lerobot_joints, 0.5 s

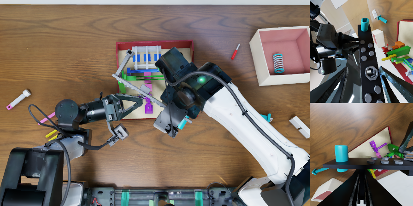R joints 40 93 89 -74 0 -109, 258 -38 205, 17 12 -98, 48 86 19, 10. L joints -5 86 19 77 73 104, 263 70 215, 22 -97 4, 40 5 -92, 67. Camera 24 27 900, 32 0 -95, 0 -100 0
{"right_j1.pos": 40.4, "right_j2.pos": 93.0, "right_j3.pos": 89.3, "right_j4.pos": -74.1, "right_j5.pos": 0.4, "right_j6.pos": -109.4, "right_grip.pos": 11, "left_j1.pos": -5.0, "left_j2.pos": 86.4, "left_j3.pos": 18.7, "left_j4.pos": 77.4, "left_j5.pos": 73.2, "left_j6.pos": 104.4, "left_grip.pos": 73}

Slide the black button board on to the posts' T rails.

{"right_j1.pos": 40.3, "right_j2.pos": 90.3, "right_j3.pos": 87.7, "right_j4.pos": -72.4, "right_j5.pos": -1.5, "right_j6.pos": -109.3, "right_grip.pos": 0, "left_j1.pos": -5.0, "left_j2.pos": 86.4, "left_j3.pos": 18.7, "left_j4.pos": 77.3, "left_j5.pos": 73.2, "left_j6.pos": 104.4, "left_grip.pos": 74}
